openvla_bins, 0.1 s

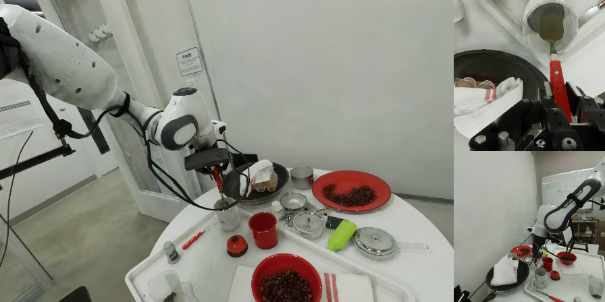R -34 93 804, 23 74 63, -97 21 11, 17. Camera 578, -24 -89 -38

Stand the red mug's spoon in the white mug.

129 132 129 128 128 128 0
